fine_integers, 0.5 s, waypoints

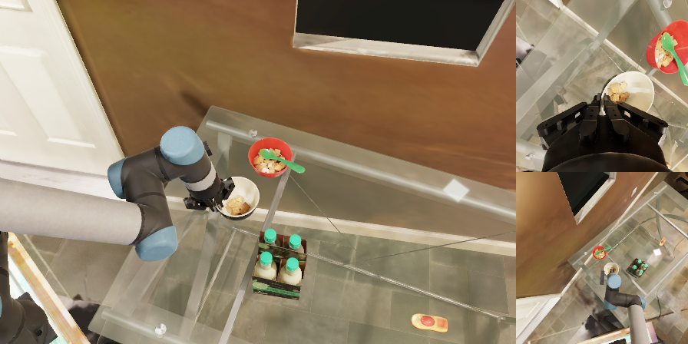R 524 -87 79, 16 -6 -99, 92 -34 17, 5. Camera 229 -559 1083, 37 40 -84, 73 -68 0
52444,-8706,7865,24571,17167,1517,510

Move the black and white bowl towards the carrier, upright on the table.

51137,-10821,7904,24529,17142,1586,0
